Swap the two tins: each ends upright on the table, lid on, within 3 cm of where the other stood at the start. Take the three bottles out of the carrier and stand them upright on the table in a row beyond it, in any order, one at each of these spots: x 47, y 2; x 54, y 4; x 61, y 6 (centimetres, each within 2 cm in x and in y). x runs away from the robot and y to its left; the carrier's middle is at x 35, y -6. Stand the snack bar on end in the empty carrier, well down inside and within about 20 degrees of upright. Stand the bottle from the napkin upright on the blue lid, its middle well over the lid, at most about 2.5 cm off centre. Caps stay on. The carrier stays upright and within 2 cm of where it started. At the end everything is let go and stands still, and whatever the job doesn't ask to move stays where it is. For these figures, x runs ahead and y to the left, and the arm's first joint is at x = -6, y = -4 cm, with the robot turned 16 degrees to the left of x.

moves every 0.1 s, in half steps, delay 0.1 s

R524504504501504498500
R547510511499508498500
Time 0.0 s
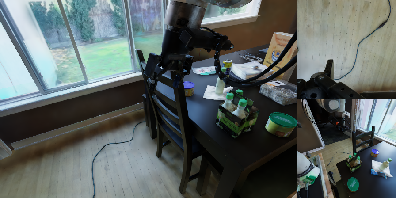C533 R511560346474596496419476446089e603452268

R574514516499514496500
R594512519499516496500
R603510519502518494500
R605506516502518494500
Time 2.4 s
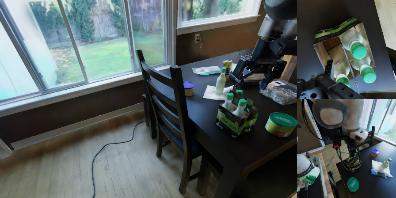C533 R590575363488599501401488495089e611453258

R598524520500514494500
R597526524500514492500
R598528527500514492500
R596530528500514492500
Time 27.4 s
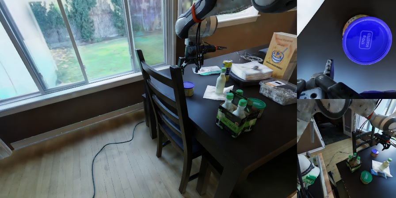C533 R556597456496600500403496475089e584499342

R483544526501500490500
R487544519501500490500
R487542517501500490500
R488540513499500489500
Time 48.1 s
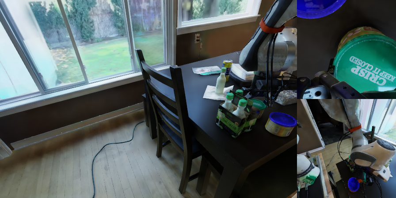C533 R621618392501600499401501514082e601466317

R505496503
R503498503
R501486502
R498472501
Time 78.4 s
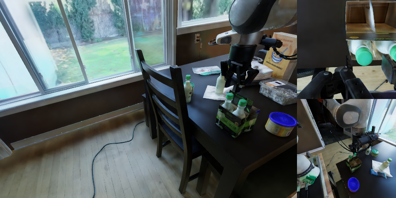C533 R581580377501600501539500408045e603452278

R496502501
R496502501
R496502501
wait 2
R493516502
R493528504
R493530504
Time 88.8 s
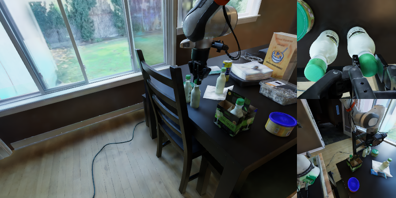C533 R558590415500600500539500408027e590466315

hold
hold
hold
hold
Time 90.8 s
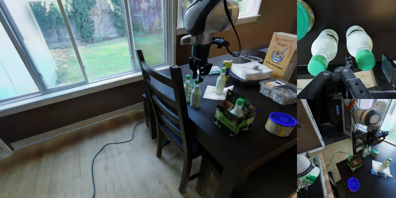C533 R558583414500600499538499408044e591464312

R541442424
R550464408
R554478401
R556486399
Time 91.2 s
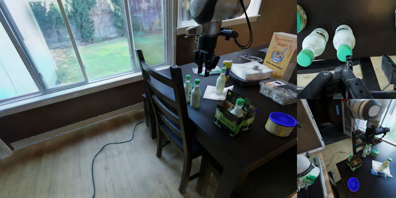C533 R562576407500600498538498407044e594459304

R556488401
R555490403506496502500
R554490407508496502500
R554490409508496502500
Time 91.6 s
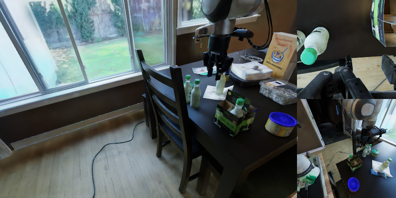C533 R570575392501600496538496408044e598455292

R554490409508498502500
R554492409508498502500
R553494413510498503500
R540496436510496501500
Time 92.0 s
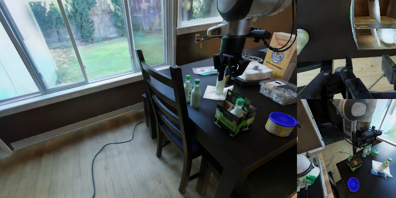C533 R577574379500600496538496408044e602452280

R538500444510496501500
R534504451508496500500
R535508456508496500500
R532508465508496500500
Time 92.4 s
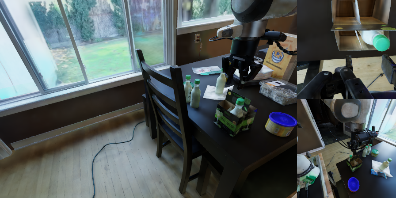C533 R581575371500600496538496408044e605452272

R528512474509496498500
R524514482509496498500
R520516487509496498500
R519516491509496498500
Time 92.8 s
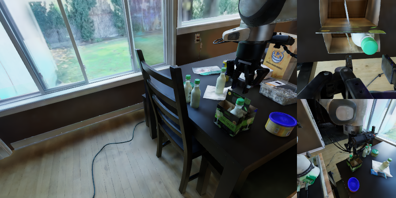C533 R583577367499600496538497408044e606452269

R519516493509496498500
R519514493509498498500
R519514493506498500500
R516508496506496500500
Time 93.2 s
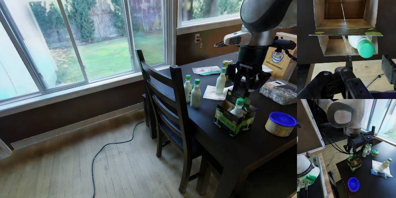C533 R583579366500600497538497408044e606452269

R515504500508496500500
R512500503509496498500
R512500503509496498500
R512498503507496498500
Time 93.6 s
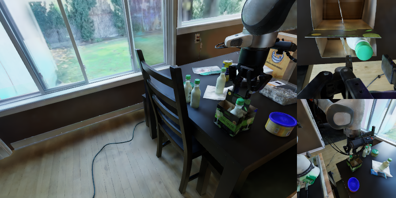C533 R584580365499600497538497408044e606452268

R510498503507498498500
R508498500506498500500
R506498500
R504498499
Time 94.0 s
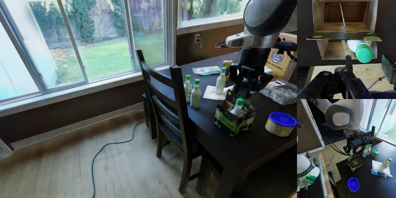C533 R585580366500600499539499408044e607452268

hold
hold
hold
R498502501
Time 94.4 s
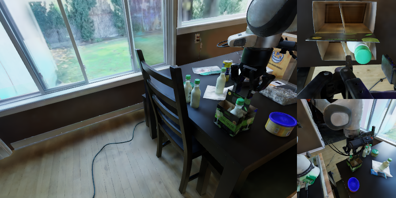C533 R586580366500600500539500408044e607452267

R498502501
R498502501
R498502501
R498502501
hold
R496516501
R496528501
R496530501
R498534501
R498532501
R498528501
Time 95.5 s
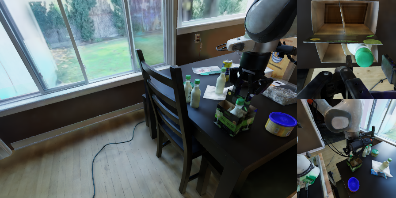C533 R585584366500600500540500408044e606452269

R498526501
R498520501
R498520501
R498520499
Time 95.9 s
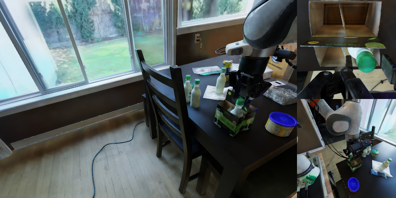C533 R586587366500600500539500408044e605451272

R496520499
R496514499
R496510499
R498506501
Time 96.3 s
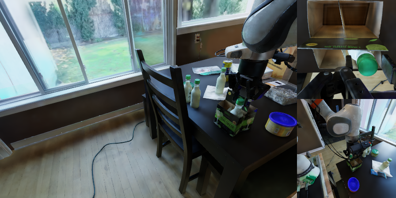C533 R585589366500600500540500408044e605452274

R498504501
R498504499
R498504499
R498502499
R498502499
hold
R498500499500500500470
R498500499500500500470
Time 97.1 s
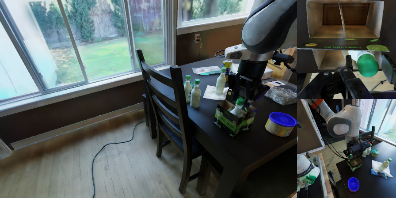C533 R585589366500600500540500408043e605452274

R498500499500500500473
R498500499500500500483
R500500500500500500488
R500500500500500500488
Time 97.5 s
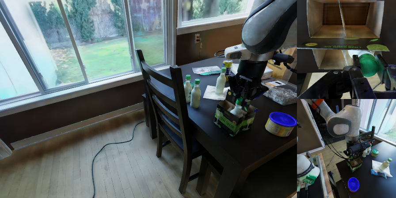C533 R585589366500600500540500408027e605452273

R500500500500500500488
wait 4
R501474498
R499448496
R499408496
R501368496
R501342498
R501330496
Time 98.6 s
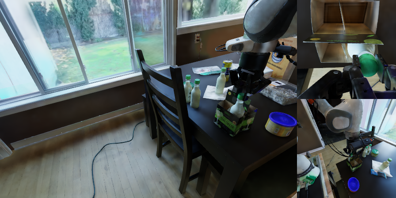C533 R585581366500600499540499408027e607452268

R502330492
R503336490
R503356490
R504374493
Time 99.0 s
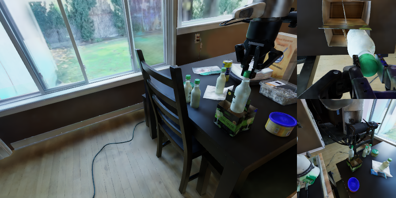C533 R585556366499600501540501408027e611453255

R504414493
R503448495
R503472495
R504482493
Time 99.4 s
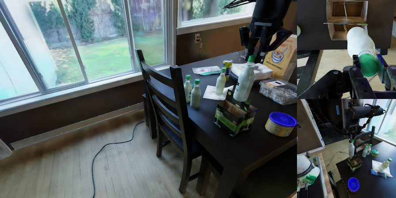C533 R585547366499600501540502409027e612454251

R503482495
R503482495
R503482497
R502486499
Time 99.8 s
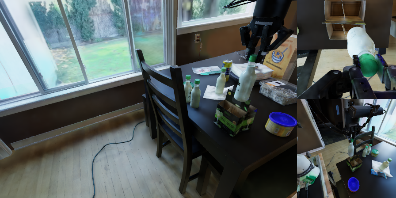C533 R585546365499600500540500409027e612454251

R502490501
R502496499
hold
hold
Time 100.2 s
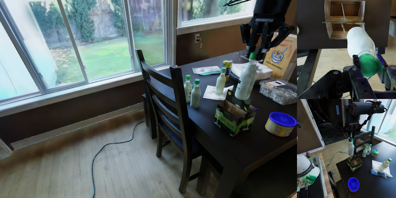C533 R585545365500600500540500408027e612454251

hold
hold
hold
hold
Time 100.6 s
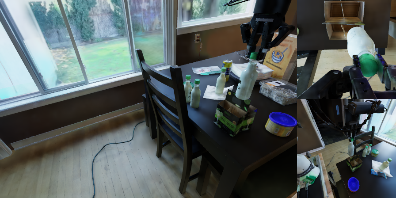C533 R585545365500600500540500408027e612454251

hold
R492484512500494500490
R485466525500486500490
R470466550500478500490
R460472572499470502490
R453492589498466501490
R451510599494466500490
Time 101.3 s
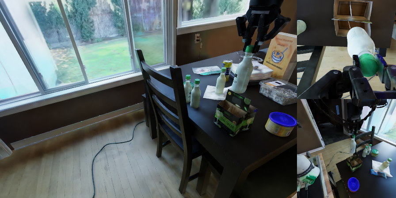C533 R581540370500600502547502412027e612454254

R450526602494466500490
R451536607496466501490
R451550605497466503490
R455562600497466503490
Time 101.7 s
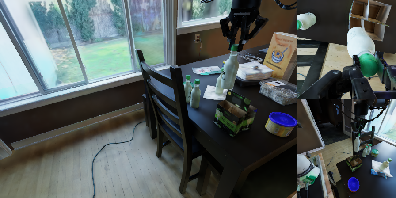C533 R575542380502600501560500420027e608452267

R460574587497466503490
R465584577498466506490
R470592566498466506490
R474596557498466506490
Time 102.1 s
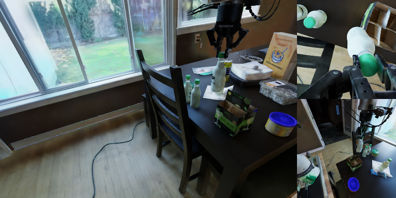C533 R570551390503600500571498430027e603452279

R479600548498466506490
R482602543498466506490
R484604535500468506490
R488604530500468506490
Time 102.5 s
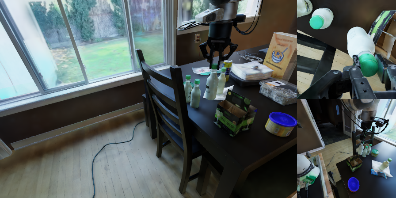C533 R567566395503600500583497444027e599454289

R492580521500476506490
R496574515498478506490
R496566514500480506490
R497562512500480506490
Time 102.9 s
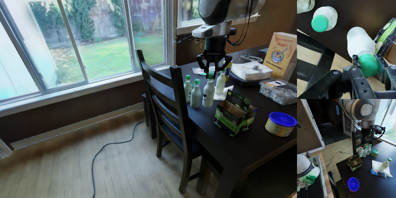C533 R566577397503600500588497453027e596456296

R497554510500484506490
R500550508500488506490
R500544508500492506490
R500540508500492506490
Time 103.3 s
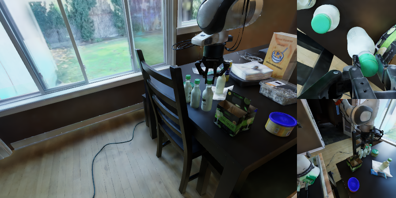C533 R566582397503600499591497458027e595457299

R500538506500494506490
R500536506500494506490
R500536506500496506490
R502536507500496506490
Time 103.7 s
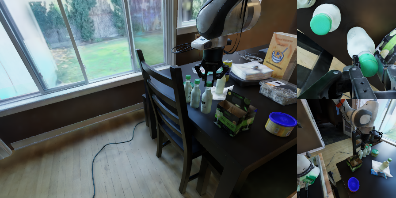C533 R566586397503600499591497459027e594458301

R502532507500496506490
R502528507500496506490
R502522507500496506490
R502518507503496505490
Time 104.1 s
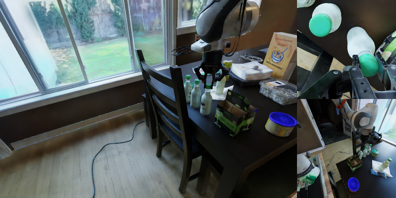C533 R566588397502600499592497460027e593458302

R504516507503496505490
R505516505501498504490
R505514503
R503510503
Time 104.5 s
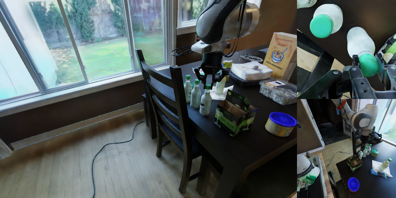C533 R566589398501600500592499461027e593458302

R501506502
hold
hold
hold
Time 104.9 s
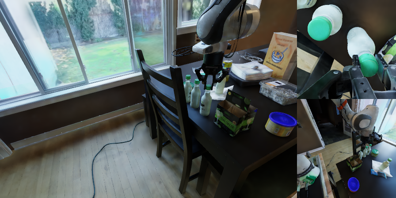C533 R566589398500600500592500461027e593459303

R500502500500500500518
R500502500500500500518
R500502500500500500518
R501502498500500500509
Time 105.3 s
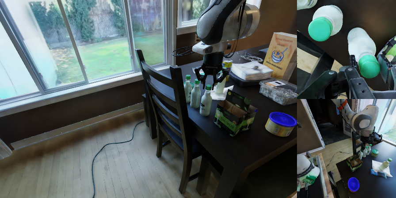C533 R566590398500600500592500461044e593459303

hold
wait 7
R501470498
R501442498
R519428507502500499500
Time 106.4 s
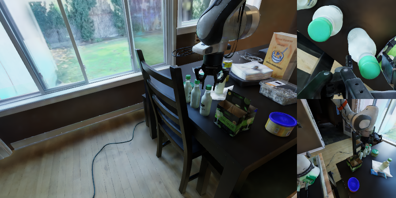C533 R566589399500600501592500461044e594458302

R540422513503500497500
R567446522505500495508
R585474529506498493508
R596502530505498491509
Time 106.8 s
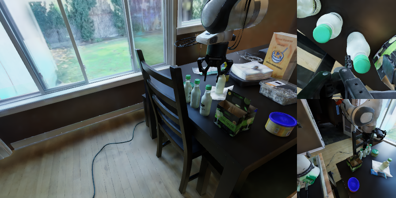C533 R570581401499600504592502461049e596457298

R595518532505498491500
R590528537506498491506
R587534540508498492500
R587540540508498492507
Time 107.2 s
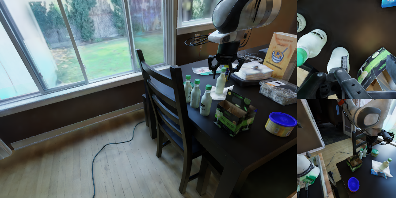C533 R583582406501600507592502461057e598457299

R587542540508498492500
R585548539508498492506
R580550540508498492500
R577558537508498492500
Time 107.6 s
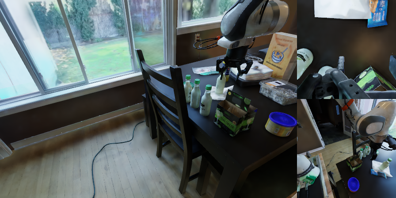C533 R597588411503599512592502461066e599459305

R571564536508498492500
R563572534508498492500
R556578530508498492500e518536563
R537560523504498493500e522528549
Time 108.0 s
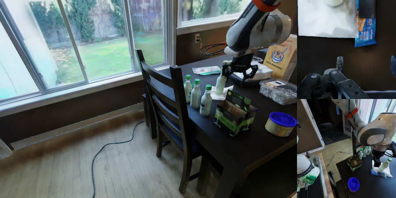C533 R606597416506598517592501461066e600462311

R528560518503498495500
R518554517505502497500
R512550518505504497500
R506542516
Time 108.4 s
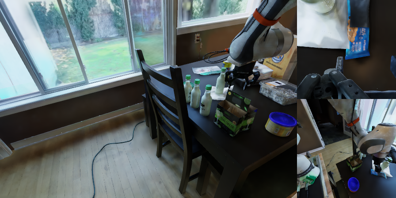C533 R611605417508598519593500462066e602466317

R503540513502502499500e519522530
R503534513e520520526
R503530513504504499500
R503528513
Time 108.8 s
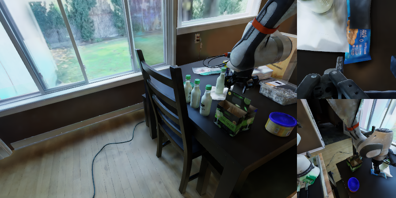C533 R612609417508598520593500463066e603468320

R499528512
R497528510
R499528510502502499500
R499522512
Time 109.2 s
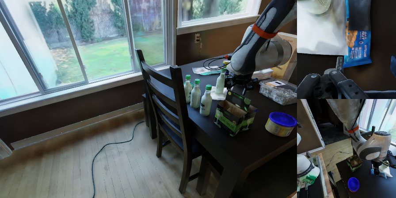C533 R612612417508597522593500463066e603470322

R499518510e514514516
R501512511e515510512
R501508511
R501506513
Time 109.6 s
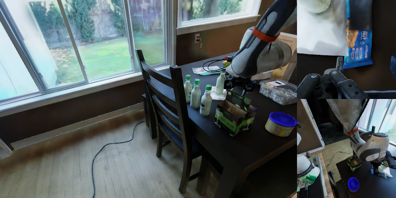C533 R612614417509597522593500463066e604470323

R499506512
R497506510
R498506508
R499506504
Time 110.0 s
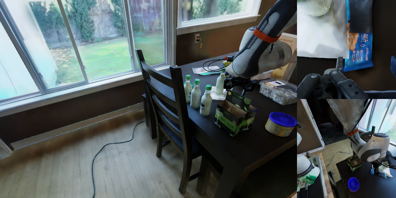C533 R612614418509597523592500462066e605471324

hold
hold
hold
hold
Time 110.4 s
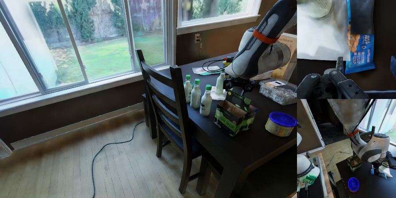C533 R612615419509597522592500462066e605472325

R501496498
R501496498
R501496498
R501498496
R501498496
R501498496
R497510497
R495524497
R493538496
R490546497
R491542502
R492538506
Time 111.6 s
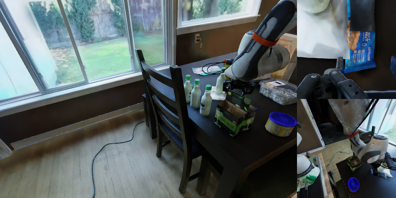C533 R611618417509597521592500462066e605473326

R494532509
R495528511502502499500
R497528512
R497522512
